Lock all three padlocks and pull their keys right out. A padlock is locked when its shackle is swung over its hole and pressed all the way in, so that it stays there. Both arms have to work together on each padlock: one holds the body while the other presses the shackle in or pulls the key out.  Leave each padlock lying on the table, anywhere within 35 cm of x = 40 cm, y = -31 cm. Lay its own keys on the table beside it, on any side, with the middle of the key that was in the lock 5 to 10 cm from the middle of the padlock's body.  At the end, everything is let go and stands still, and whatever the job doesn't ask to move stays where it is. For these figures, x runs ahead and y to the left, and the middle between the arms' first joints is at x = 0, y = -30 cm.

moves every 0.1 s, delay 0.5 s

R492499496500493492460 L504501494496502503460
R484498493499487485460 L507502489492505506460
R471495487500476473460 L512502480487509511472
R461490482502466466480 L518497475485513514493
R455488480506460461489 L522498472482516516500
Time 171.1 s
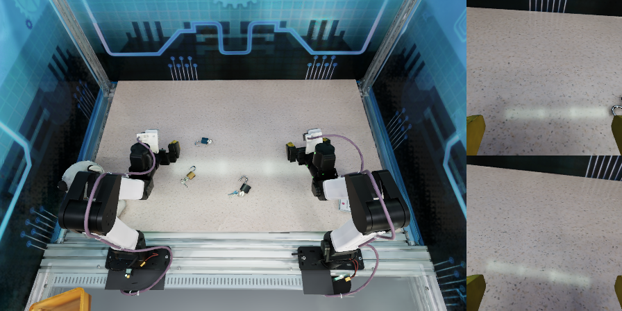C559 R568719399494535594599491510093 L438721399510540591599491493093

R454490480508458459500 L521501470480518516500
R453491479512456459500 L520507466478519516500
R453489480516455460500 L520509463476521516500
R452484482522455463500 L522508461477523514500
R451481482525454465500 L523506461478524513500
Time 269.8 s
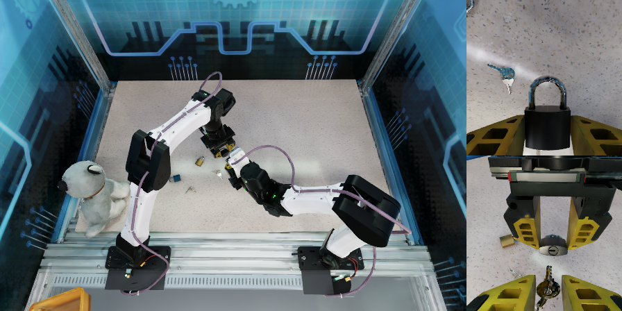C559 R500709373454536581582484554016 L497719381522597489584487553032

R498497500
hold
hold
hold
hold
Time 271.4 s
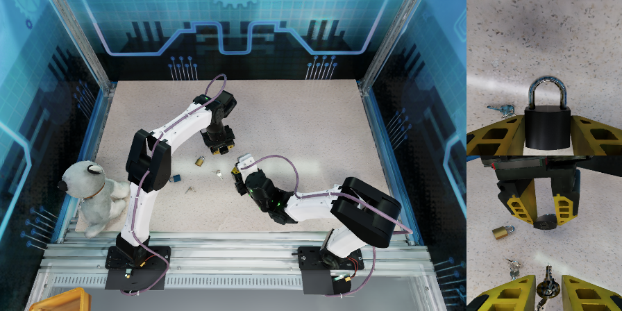C559 R506714370459535584588493547016 L496724387518598500593483532032

R497519530497509497490 L512529519509516508490
R501517521497506497490 L509524510505509506490
R503518516497504496490 L509512507505506502490
R505517512497503496490 L511496508507504499490
R504515509497503496490 L510495507506504499490
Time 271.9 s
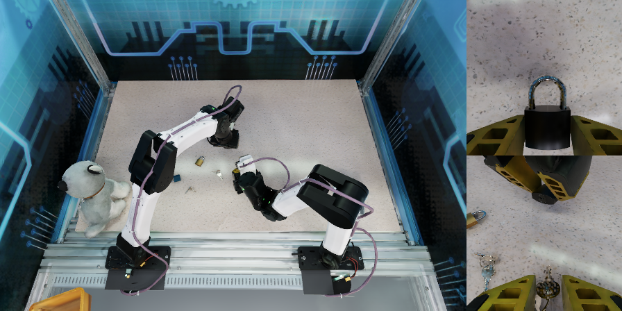C559 R508729376469541586594498534016 L499730397513596524598491482032

R503512507498502497490 L508496505505503500490
R502511507498502497490 L508496504504503500490
R503512506498502497490 L508496504504503500490
R503512506498502497490 L508496504504503500490
R504510505498502497490 L508496504504502499490
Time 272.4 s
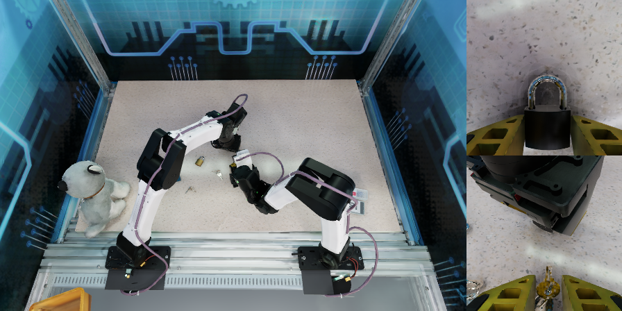C559 R506731383474542587596499529016 L499740401509596526595499470032

R503506503 L506497503503501499490
R502503501 L504498503
R502504500 L501498502
R503505499
R502505499
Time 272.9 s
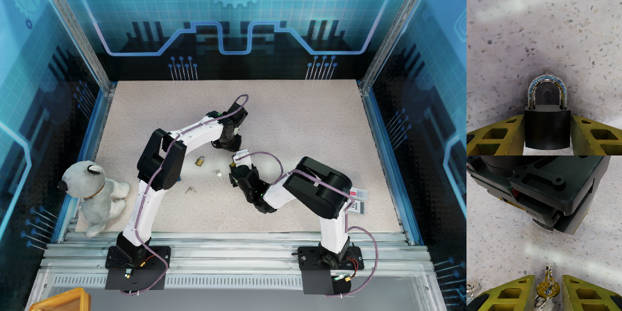C559 R506733384475543587596498529016 L500740401509596527595500469032

R502503499
hold
hold
hold
hold
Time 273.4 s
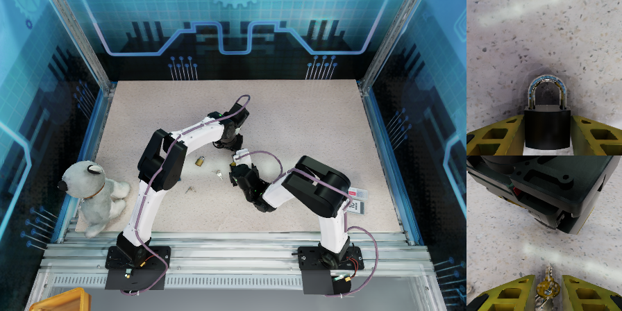C559 R506734385477543587596497527016 L501740402510595529595500468032

R500500500500500500519 L500499500500500500522
R500499500500500500519 L500499501500500500522
R500500500500500500517 L500499500500500500520
hold
hold
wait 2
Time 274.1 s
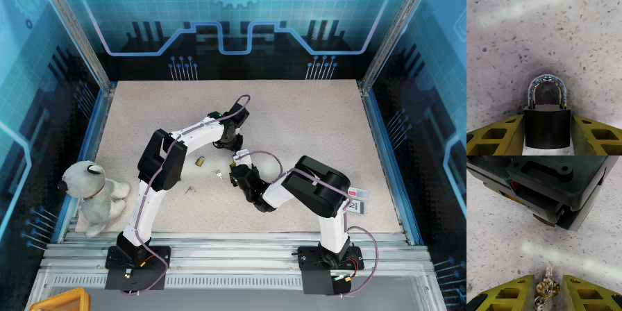C559 R507734385477544587596496527025 L501740402510595529595500468042

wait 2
R502491493 L499487502
R504483486 L499475504
R508468476 L492459508500499500500
R512455468 L483450508498498501500
R521452473500503501500 L466455510496495503500
R531458483499507500500 L450460514495491503500
R543473500497512497500 L437473516493488503500
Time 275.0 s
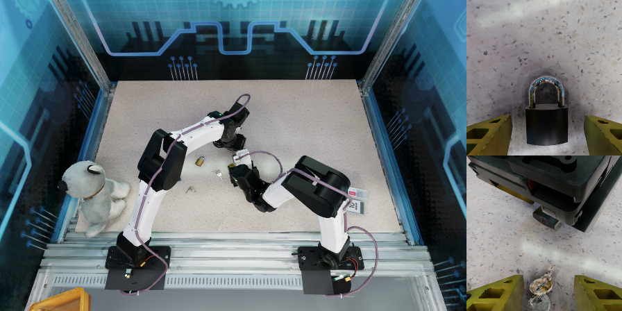C559 R507735385478545587596496527034 L502738403511595531595500468052

R549484512496515496500 L432481515493487503500
R546491518497514496500 L444486510493489503500
R534489516498511498500 L457491505494492502500
R516486508500505500500 L476497498494496502500
R504484503502502502500 L486505493494498502500
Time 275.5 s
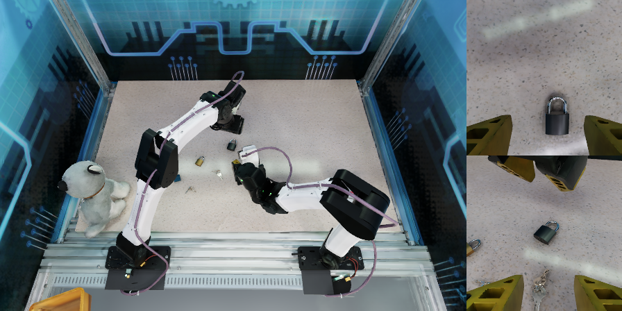C559 R510717379478541589597500524034 L500721411512593536596499471052

R500485500502500502500 L493509490494500502500
R499486500502500502500 L494510491494500502500
R499486500503500503500 L495509492494500502500
R498485501503500503500 L495509492494500501500
R498487501503500503500 L496508493495500501500
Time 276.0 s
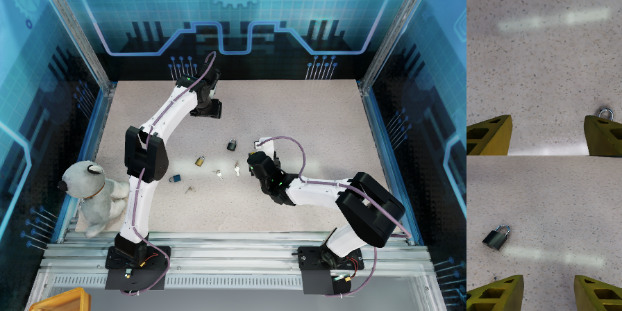C559 R527715384495546589600495508034 L480712420506593536599499487052

R498491501 L498506495497500500500
R499497500 L499504497
L500503498
L500503498
L500503498
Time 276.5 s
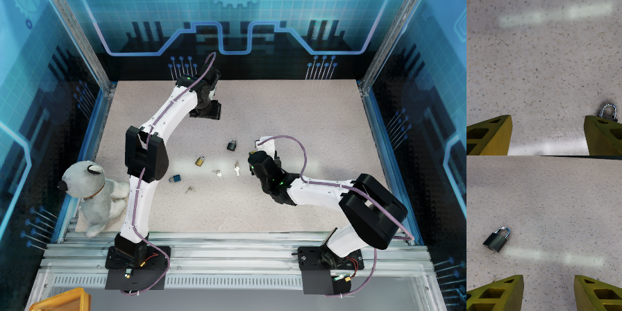C559 R527713385495545589600496508034 L479713418504594533599500487052

L500503498
L499503499
L499502499
hold
hold
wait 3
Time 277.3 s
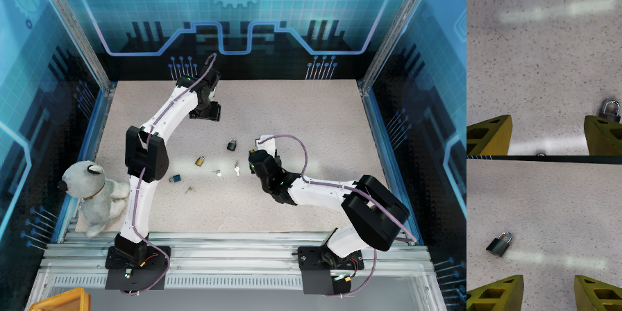C559 R527711385495544590600497507034 L479714417504595531599501487052

hold
hold
hold
hold
hold
